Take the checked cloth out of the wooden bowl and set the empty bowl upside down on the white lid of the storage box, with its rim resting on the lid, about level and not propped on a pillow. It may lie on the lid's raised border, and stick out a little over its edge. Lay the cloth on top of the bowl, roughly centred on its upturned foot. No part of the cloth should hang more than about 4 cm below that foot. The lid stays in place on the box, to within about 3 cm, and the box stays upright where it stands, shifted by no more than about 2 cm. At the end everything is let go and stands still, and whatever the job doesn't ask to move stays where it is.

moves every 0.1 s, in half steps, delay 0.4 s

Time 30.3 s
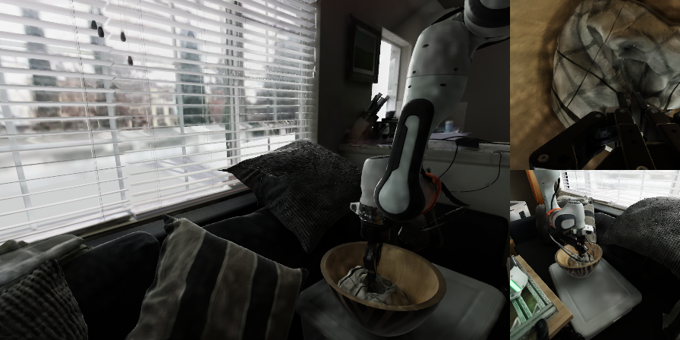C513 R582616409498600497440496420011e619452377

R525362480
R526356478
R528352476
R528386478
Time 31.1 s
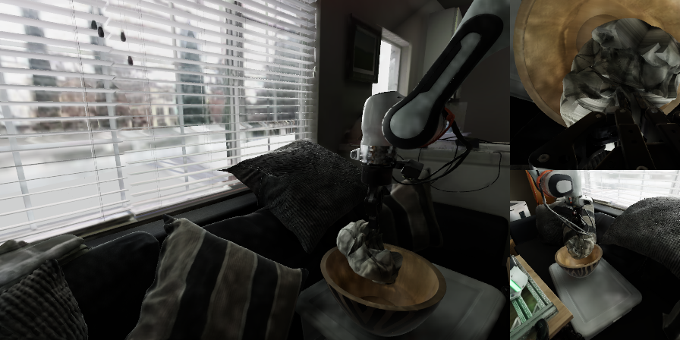C513 R581577410498600497441496419011e646434354

R521488485
R517486487
R511486491
R505490492
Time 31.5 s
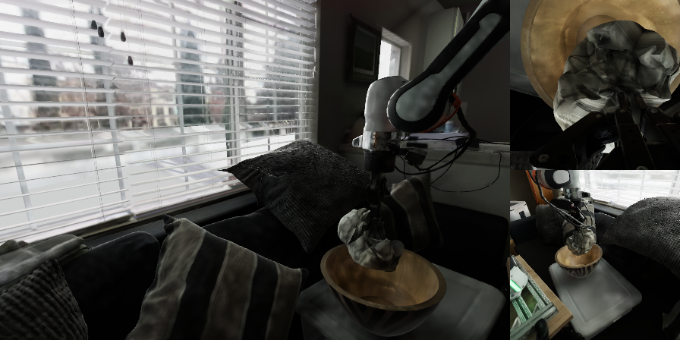C513 R581571409497600497441496420011e652433350

R502494496
hold
hold
R498504504
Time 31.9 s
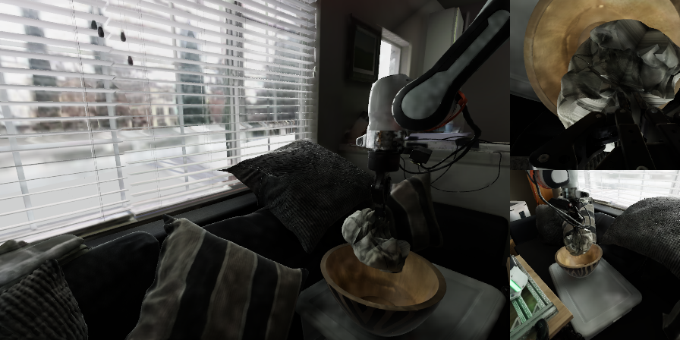C513 R584569408498600497440497420011e655432348

R498504504
R498504504
R498504504
R498504504
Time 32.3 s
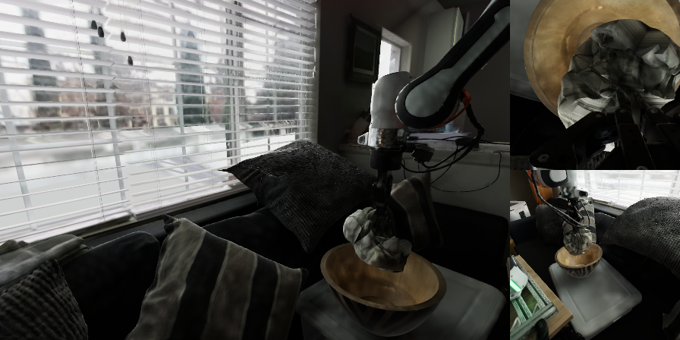C513 R584569407498600497440496420011e656432347

R498504504
R498504504
R496502504
R517500519
